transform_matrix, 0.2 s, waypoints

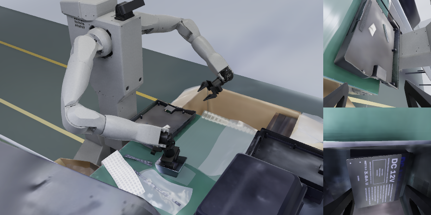R 530 -200 29, 10 24 -97, -16 96 22, 62. L 412 332 137, -40 -83 -40, -56 -13 82, 71. Camera 1219 -1352 1309, -45 69 -56, 83 55 0
right matrix: -0.982 -0.158 0.104 0.530 -0.130 0.963 0.236 -0.200 -0.137 0.218 -0.966 0.029; gripper: 0.062
left matrix: 0.731 -0.557 -0.396 0.412 -0.548 -0.132 -0.826 0.332 0.407 0.820 -0.402 0.137; gripper: 0.071

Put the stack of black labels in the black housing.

right matrix: -0.982 -0.158 0.099 0.531 -0.131 0.962 0.240 -0.202 -0.133 0.223 -0.966 0.026; gripper: 0.063
left matrix: 0.731 -0.556 -0.396 0.412 -0.548 -0.133 -0.826 0.333 0.407 0.820 -0.402 0.137; gripper: 0.072
